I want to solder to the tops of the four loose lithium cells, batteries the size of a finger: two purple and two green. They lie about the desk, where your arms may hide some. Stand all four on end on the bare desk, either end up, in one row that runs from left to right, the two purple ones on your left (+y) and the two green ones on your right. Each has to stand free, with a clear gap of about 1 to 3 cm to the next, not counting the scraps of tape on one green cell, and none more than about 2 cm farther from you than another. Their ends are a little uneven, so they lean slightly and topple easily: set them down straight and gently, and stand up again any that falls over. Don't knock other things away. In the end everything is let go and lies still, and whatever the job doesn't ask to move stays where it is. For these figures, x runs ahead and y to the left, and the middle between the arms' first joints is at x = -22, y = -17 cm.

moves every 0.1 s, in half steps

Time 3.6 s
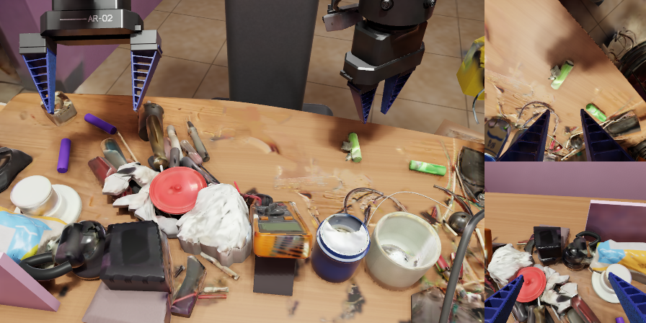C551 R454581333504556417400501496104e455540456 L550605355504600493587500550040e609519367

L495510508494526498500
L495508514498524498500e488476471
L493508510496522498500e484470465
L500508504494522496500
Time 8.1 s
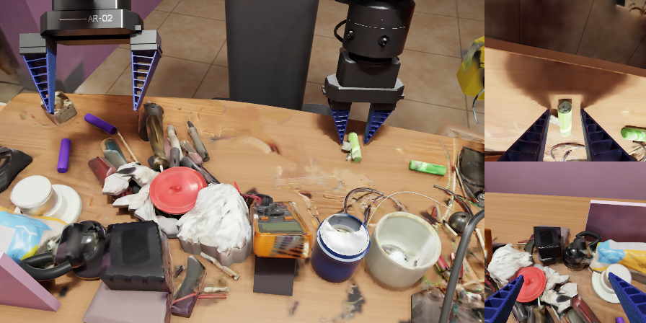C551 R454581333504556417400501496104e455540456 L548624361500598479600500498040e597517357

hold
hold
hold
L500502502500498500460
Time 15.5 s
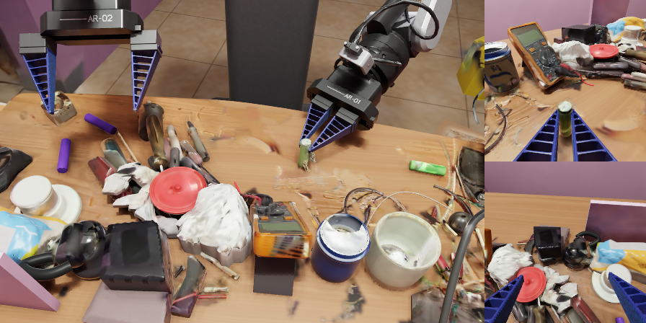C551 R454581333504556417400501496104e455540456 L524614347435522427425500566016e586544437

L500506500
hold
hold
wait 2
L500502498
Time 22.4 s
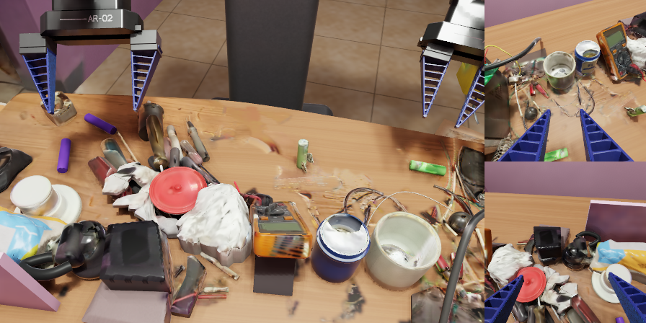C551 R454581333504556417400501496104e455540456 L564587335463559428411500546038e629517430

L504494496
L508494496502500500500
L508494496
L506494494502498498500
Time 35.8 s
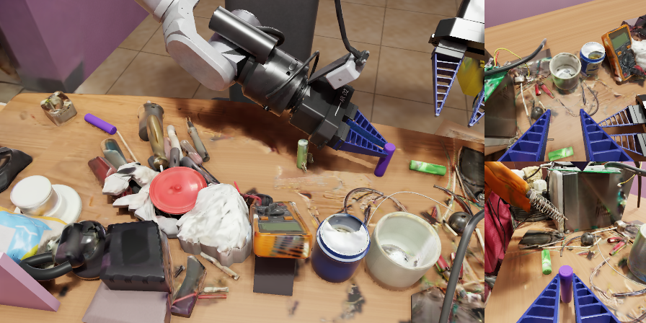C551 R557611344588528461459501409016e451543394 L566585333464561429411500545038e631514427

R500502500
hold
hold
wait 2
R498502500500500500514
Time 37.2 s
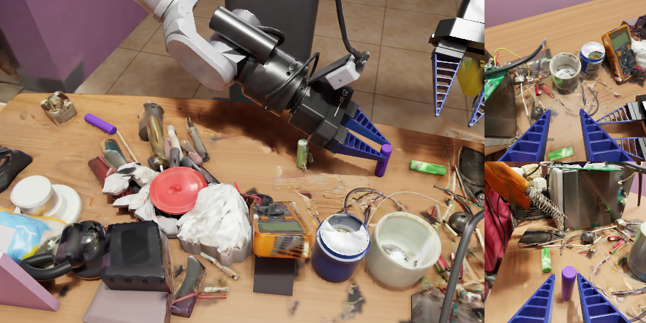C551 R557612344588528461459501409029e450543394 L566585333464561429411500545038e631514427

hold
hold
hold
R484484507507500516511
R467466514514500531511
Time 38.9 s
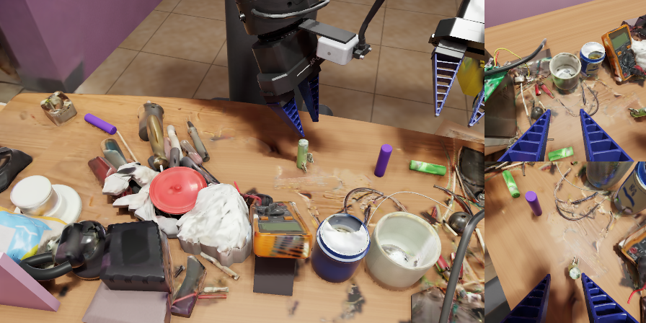C551 R526607351540586469438500421039e445545404 L566585333464561429411500545038e631514427

R461498510508536507500
R459498513508536507500
R461498510508536505500
R459498511508536505500
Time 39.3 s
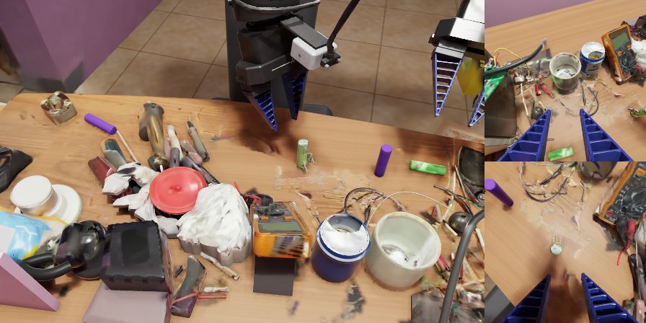C551 R516607353524591465417500444039e448547410 L566585333464561429411500545038e631514427

R459498511510538505500e504502506
R461500512510538503500e500500502
R458498509508534503500
R455500511510536503500
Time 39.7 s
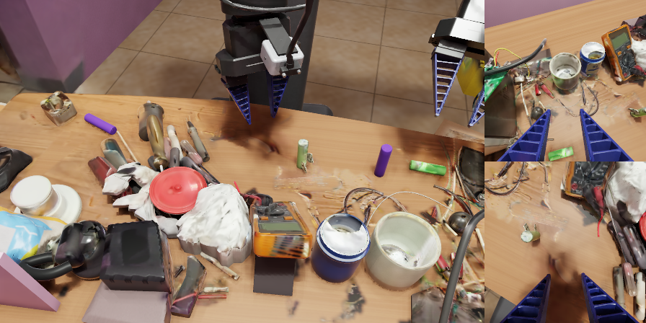C551 R506607356511594467405500469039e448548412 L566585333464561429411500545038e631514427

R458498509510538503500
R459498511510538501500
R459500511512538499500e492498495
R457500511512538501500e485496489
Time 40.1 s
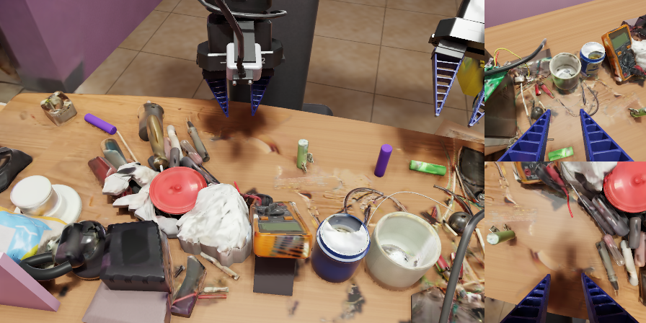C551 R497607358502597474400501497039e449548413 L566585333464561429411500545038e631514427

R452498505510536501500
R454500509510536499500
R455502511512538499500
R459500511512538497500e482496497
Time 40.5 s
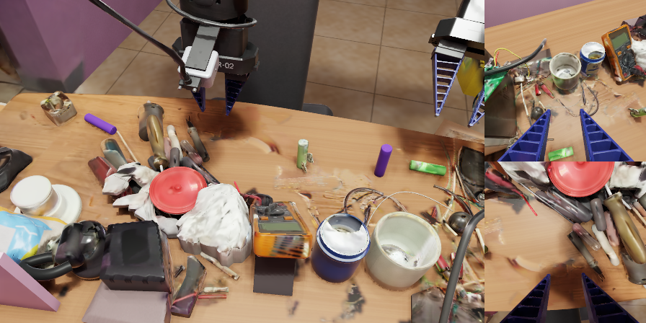C551 R489607360496598481402500521039e448548414 L566585333464561429411500545038e631514427

R459500511510538495500e472492494
R450500507510536497500
R454500509510536495500
R455500511510538495500
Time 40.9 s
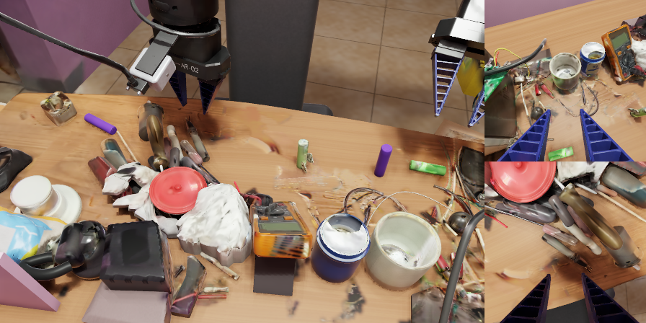C551 R479607362496600491413501550039e444547415 L566585333464561429411500545038e631514427

R453500513510538495500e464490504
R455500511510538493500e456486501
R450500505508536494500
R454500507508538494500
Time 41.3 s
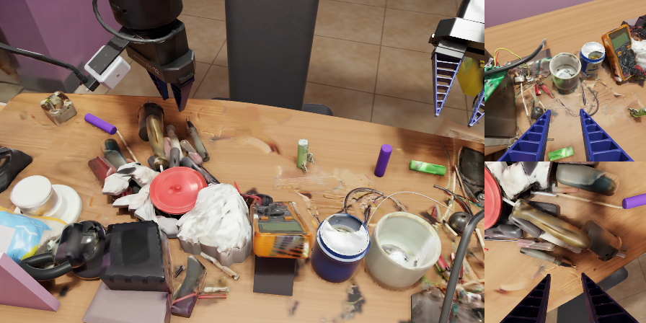C551 R470607364500600499430501572039e437545417 L566585333464561429411500545038e631514427

R453502511508538494500
R455502511507538492500e455482517
R453502511507538492500e445476517
R448500509505536492500
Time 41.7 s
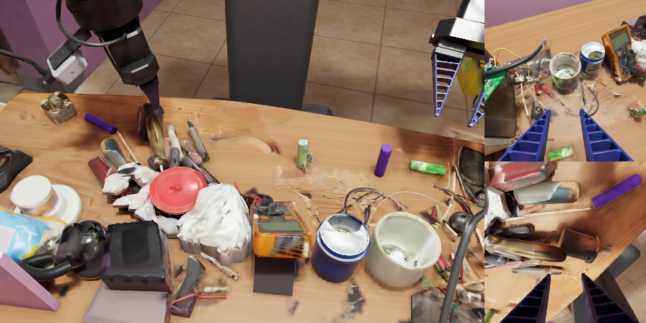C551 R462607366506600503450500586039e431542420 L566585333464561429411500545038e631514427

R453502511505538490500
R453502511503540492500e462478530
R453502511503540492500e456472531
R451504511503536490500
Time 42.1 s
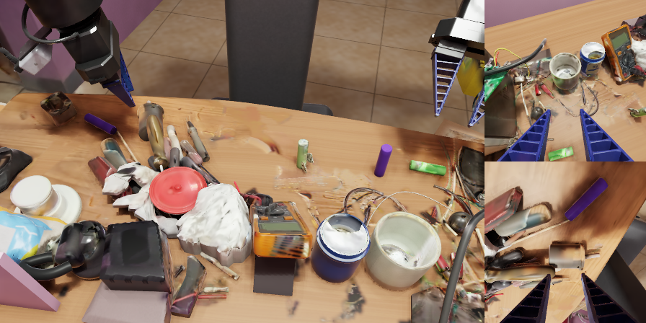C551 R452607368516599503479501598039e425538428 L566585333464561429411500545038e631514427

R453506511503538490500
R451506511501540490500
R455506511499538490500e478478539
R455508511501538488500e480476537
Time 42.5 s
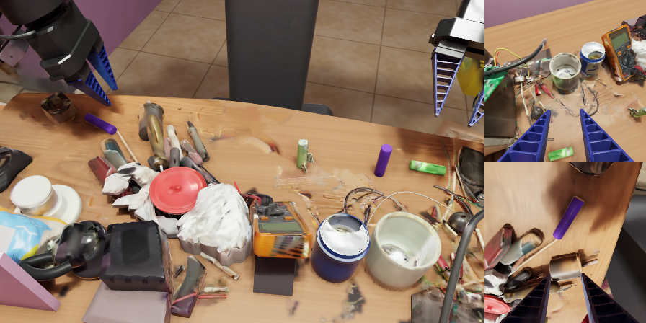C551 R443608370524597498507501600039e423536436 L566585333464561429411500545038e631514427

R451510513501538490500
R453512511499540490500
R476508507500522494500
R478510507500520494500
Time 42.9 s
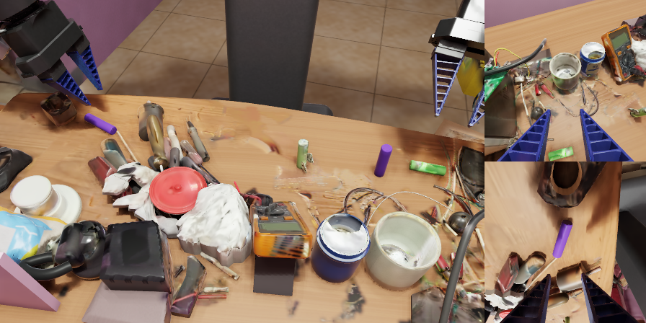C551 R436609372528596492527500596039e422534441 L566585333464561429411500545038e631514427

R476510503498524492500
R473512510498524494500
R486506505498514496500
R490508505500512496500
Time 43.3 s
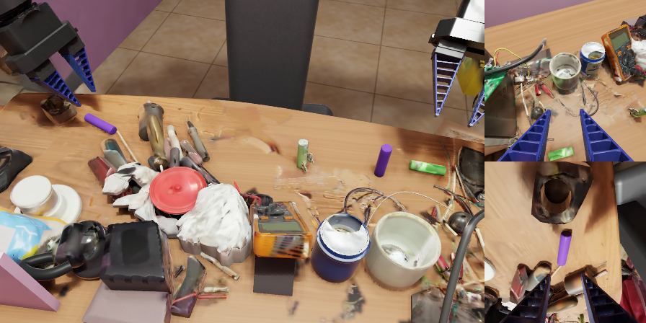C551 R431611373531594486541500591039e424534445 L566585333464561429411500545038e631514427

R488508501498512496500
R488508505500512498500
R490506503500512498500
R490506503498512496500
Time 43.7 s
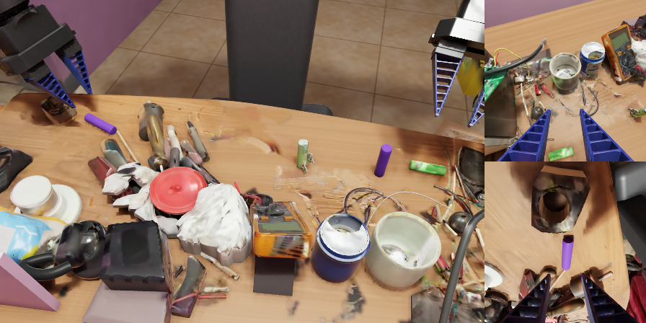C551 R429612373531593482548501588039e426534446 L566585333464561429411500545038e631514427

R490508503498510496500
R490508505500510498500
R496504502500506498500
hold
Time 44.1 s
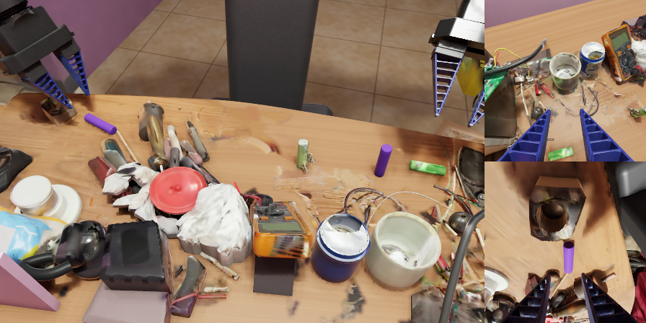C551 R428613374532593480552500585039e427534447 L566585333464561429411500545038e631514427

hold
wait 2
R504518502
R508534501
R510536503
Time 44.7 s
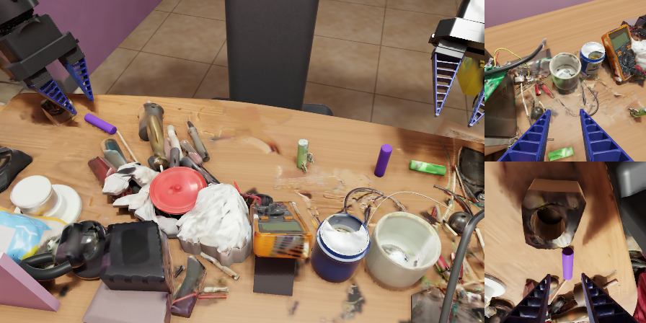C551 R428616374532593480553500585039e428535446 L566585333464561429411500545038e631514427

R506518502
R502516502
R502518500
R504518502
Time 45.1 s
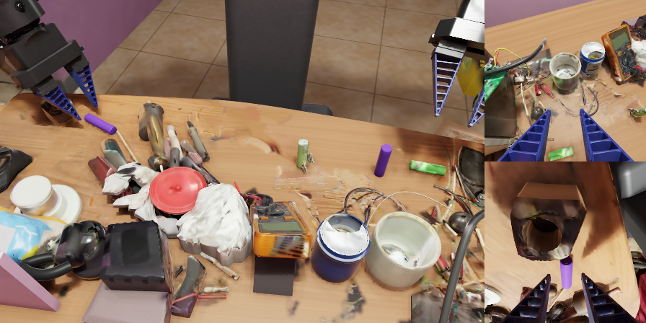C551 R429621374532593480553500585039e429536446 L566585333464561429411500545038e631514427

R502514500
R500514500
R502514500
R502514500
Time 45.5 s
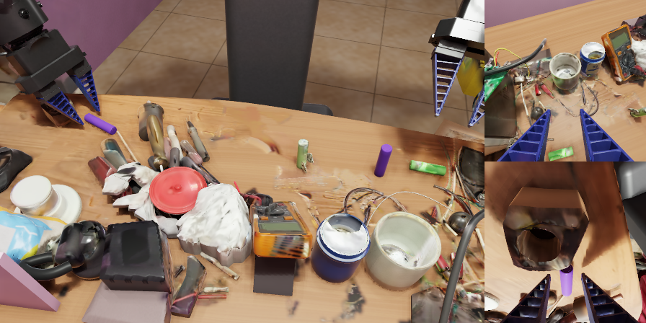C551 R429624374532593480553500585039e429537445 L566585333464561429411500545038e631514427

R502512500
R500506500
hold
hold
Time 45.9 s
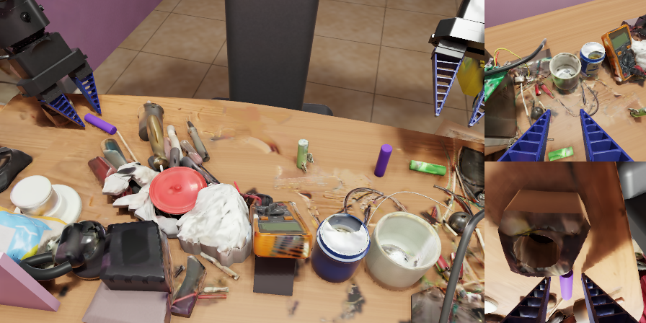C551 R429625374532593480553500585039e429537444 L566585333464561429411500545038e631514427

hold
R500500500500500500461
R500500500500500500461
R500502500500500500476
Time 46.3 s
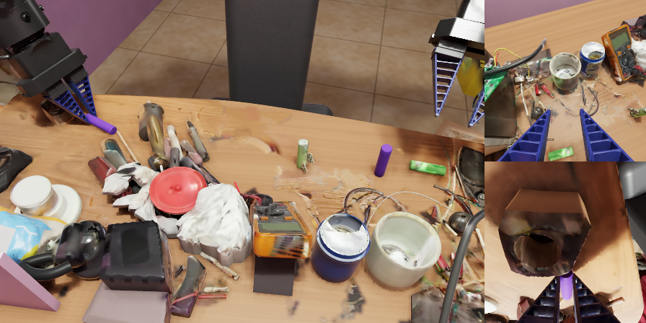C551 R429625374532593480553500585016e429537444 L566585333464561429411500545038e631514427

R500502500500500500485
R502500500500502500485
R500500502500502500485
R500468502507500510490
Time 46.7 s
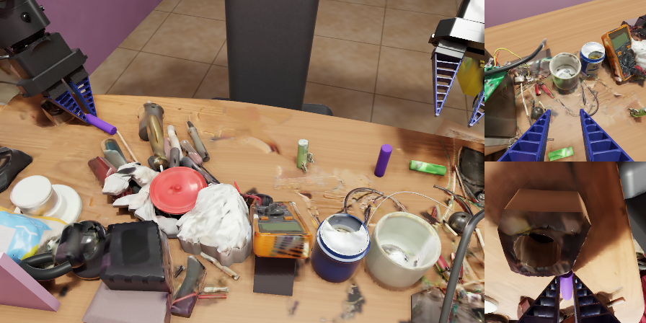C551 R429624374531593481554499584016e429537444 L566585333464561429411500545038e631514427

R498434502513500519490
R511430491505480518490
R524446493503464510490
R526454492502460508490
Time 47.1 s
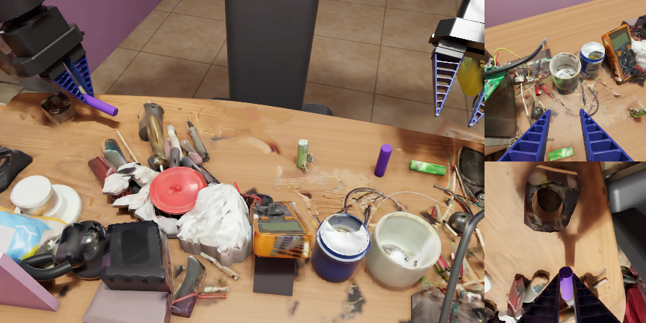C551 R432612374523597491540499592016e425534444 L566585333464561429411500545038e631514427

R523454489500460508490
R525456490500462508490
R525456490500462508490
R528458492500460508490
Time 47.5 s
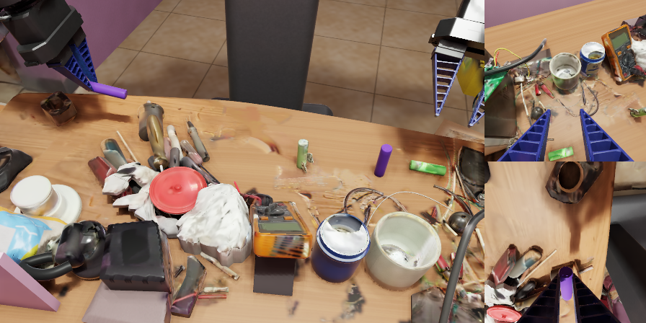C551 R436604373520598497516500599016e420533439 L566585333464561429411500545038e631514427

R527458490500460508490e458474463
R531460490499460508490e455468459
R531462490499460508490
R540466492498462506490
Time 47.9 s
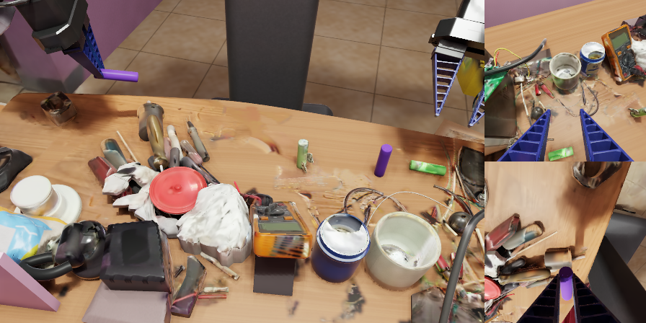C551 R444596371514599502484500599016e413528429 L566585333464561429411500545038e631514427

R539468490496462506490e473476448
R541472489497460508490e470470440
R539476490497460508490
R543480489497460508490
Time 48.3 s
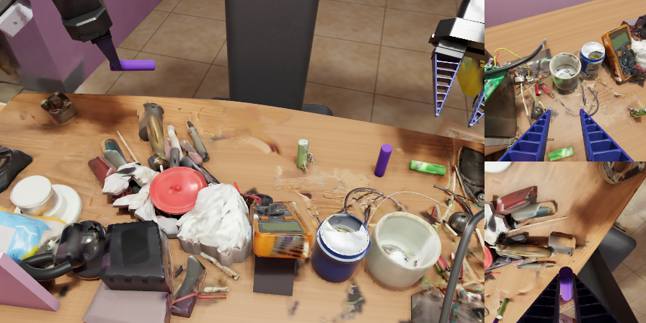C551 R451591369509600504460500592016e409525420 L566585333464561429411500545038e631514427

R545484487497460508490e496486432
R551488487496460504490e498482430
R545490489494460506490
R547492489494462506490
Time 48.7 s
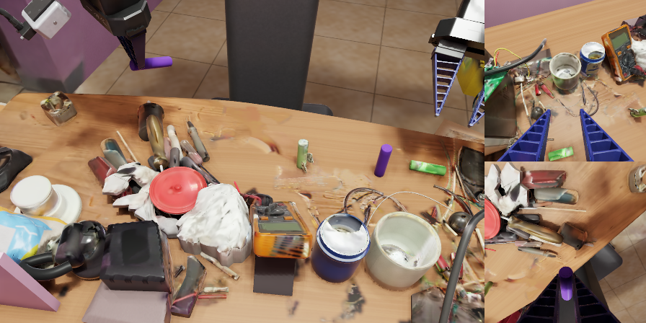C551 R462589367502600502433500574016e411524405 L566585333464561429411500545038e631514427

R551494489494462504490e518492437
R549498487494460504490e514484435
R545498489494460506490
R549500489492462504490
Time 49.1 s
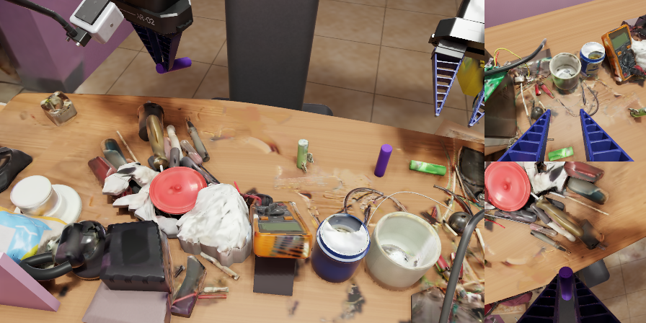C551 R472588364498600497414500552016e416523393 L566585333464561429411500545038e631514427

R549500489492462502490e527486444
R549498489494462502490e524478440
R545498487492462504490
R549500489492462502490
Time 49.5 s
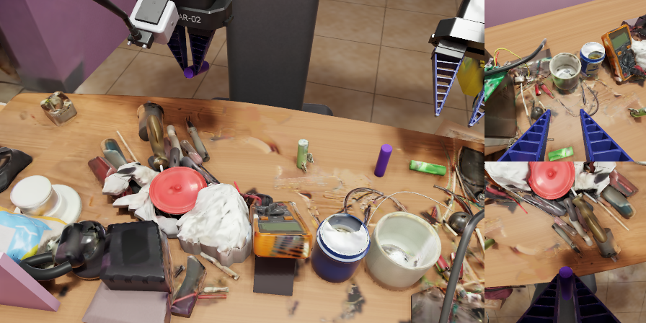C551 R482588361498600491403500525016e422521382 L566585333464561429411500545038e631514427

R548500491494462502490e531480452
R547498487492462500490e529470450
R547498485492460500490
R547500489492462500490
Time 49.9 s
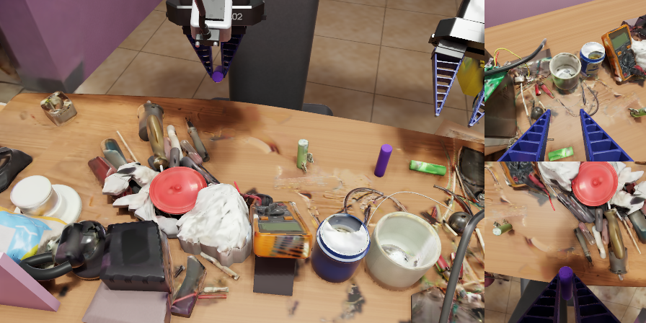C551 R491588359500599487400500500016e428518374 L566585333464561429411500545038e631514427

R547500489492464499490
R547500489492462499490e530476466
R549498489492462499490e532472464
R547498489492462499490
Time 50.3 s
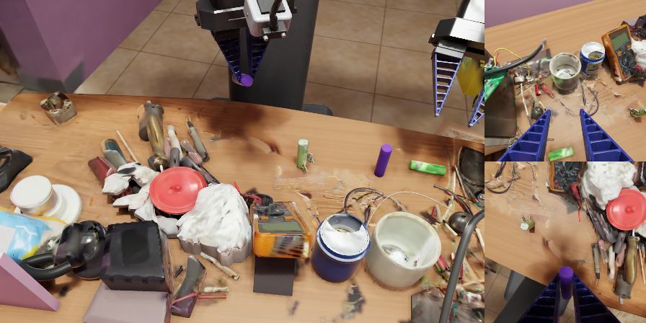C551 R503588356507598481405500468016e436514368 L566585333464561429411500545038e631514427

R549500489494464498490
R547500489494464496490
R549498489494462496490
R547500489492464495490
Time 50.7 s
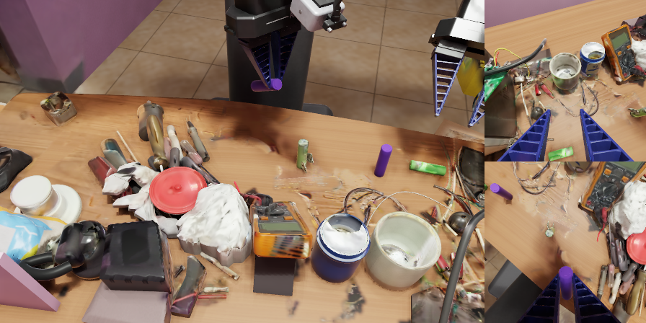C551 R513588354515597479418500443016e441513364 L566585333464561429411500545038e631514427

R549500489490464493490
R547502489489466491490
R549502489487468487490
R547506489485470483490
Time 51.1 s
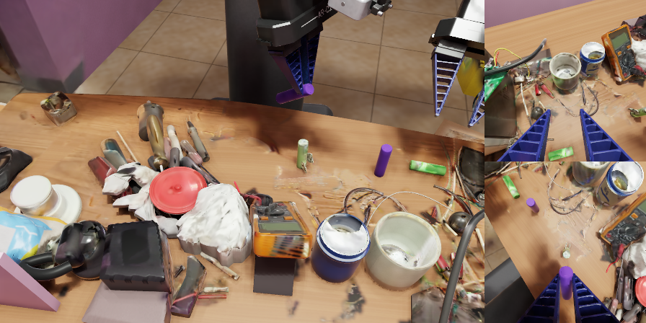C551 R524588351529592475435500424016e442513364 L566585333464561429411500545038e631514427

R546508491485472481490
R542514491485478477490
R542516491484480473490e470534534
R538524494484484471490e467544544
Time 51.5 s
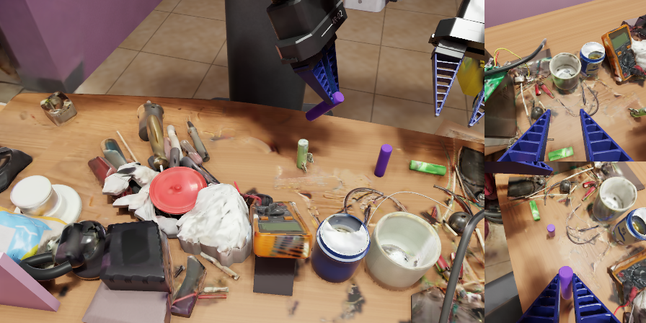C551 R534591348551581471450500413016e437518369 L566585333464561429411500545038e631514427

R538528492484490469490
R532534494486494469490
R528538494486496469490
R522544495486496469490
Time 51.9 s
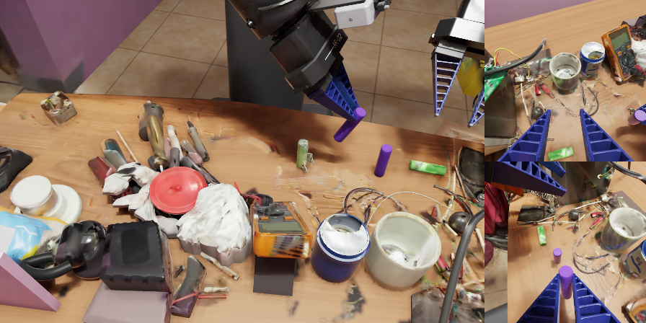C551 R542597346570562465456500410016e433528381 L566585333464561429411500545038e631514427

R520546495486498467490
R518544495486500467490
R512542497490500471490
R506534496493502480490
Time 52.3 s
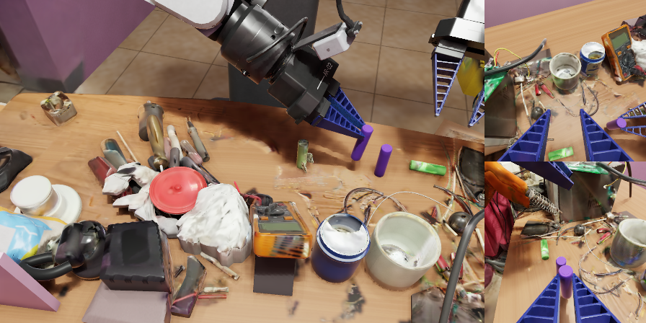C551 R546603346583542462458500409016e435539396 L566585333464561429411500545038e631514427

R500528494498502492490
R500522498
R498518496
R500512500
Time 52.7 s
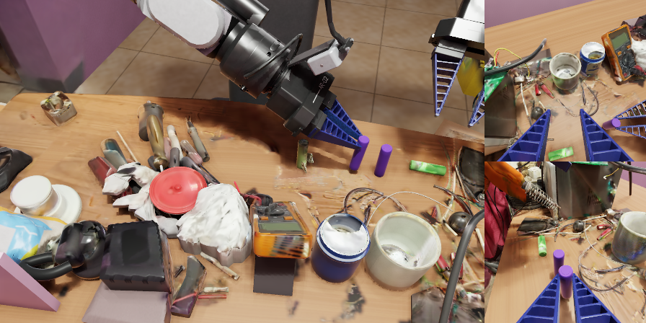C551 R546609345584539461458500409016e438542400 L566585333464561429411500545038e631514427

R500510500
R502510500
R502510498
R502510498
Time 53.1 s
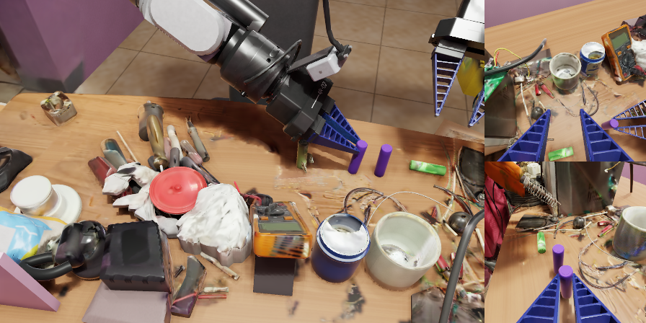C551 R546611345584539461458500409016e440543401 L566585333464561429411500545038e631514427

R502508500
R500504500
R496504500
R496504500
R496504500
R496504500
R496504500
R496504500
R498504500
R498504500
R498504500
R498504500
hold
hold
R498502500
R500502500
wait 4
R500502500500500502514
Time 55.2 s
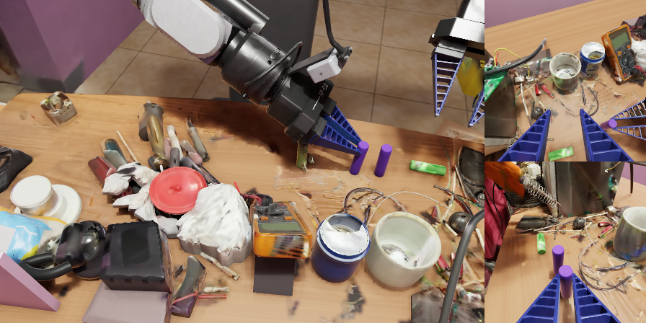C551 R547612345584538461458500409017e441543401 L566585333464561429411500545038e631514427

R500502500500500502514
R500500502500500500510
R506492498
R506492498
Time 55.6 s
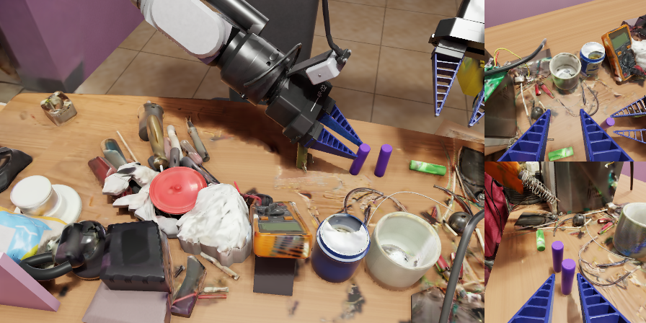C551 R546613345583539461457501410029e441543401 L566585333464561429411500545038e631514427

R504494500
R504494500
hold
hold
hold
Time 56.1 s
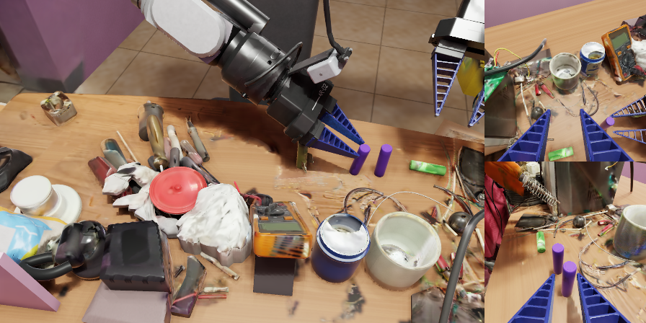C551 R547612345583539461457500410029e440543401 L566585333464561429411500545038e632513426

R492492504500500500512 L502508504510506495500
R484484507500500500512 L502516508517514491500
R481486509500500500506 L500512504515518491500
R483484511 L502516508517522489500
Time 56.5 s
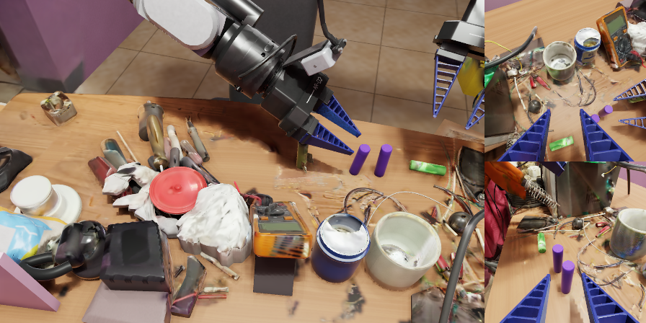C551 R544609346584538461457500410040e437542401 L566587334462569438414499552038e636508417

R481482511 L503522510519526485500
R479484509 L504522508519528483500
R477486509 L504522508517530483500
R474490508 L506522506515530483500
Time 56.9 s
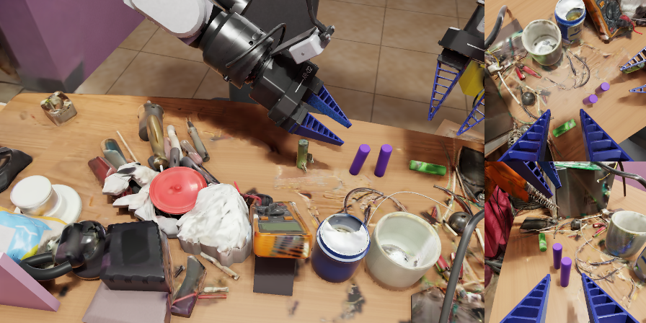C551 R539605347584538461457500410040e431539403 L567592338460582460429499570038e638497398

R472492508 L506522506515528483500
R472494506 L506522506515530481500
R472494504 L506520506513530481500
R472492504 L504520506511530481500
